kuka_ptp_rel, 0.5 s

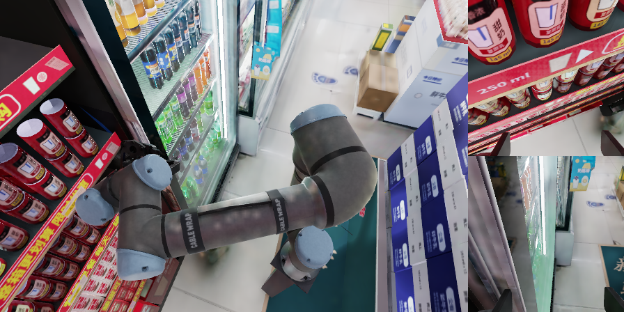R joints -39 -94 -89 -117 42 128, 521 -193 1297, 36 -73 -58, -90 -44 0, 87. L joints -43 -52 -110 -87 70 42, 368 364 1355, 48 1 -88, 1 -100 0, 88. Camera 76 3 1936, 35 -44 -83, -78 -63 0

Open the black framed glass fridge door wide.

R: PTP_REL {A1 6.67, A2 14.90, A3 -12.89, A4 -3.20, A5 0.60, A6 1.58}
R: GRIP(87.1)
